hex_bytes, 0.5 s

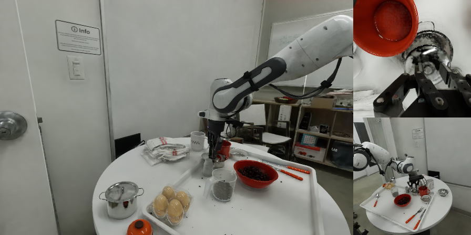R 179 357 740, -4 100 -3, 17 -3 -99, 33. Camera 424, 1 24 97, 100 -3 0

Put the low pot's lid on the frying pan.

7FF800813800800800A7E
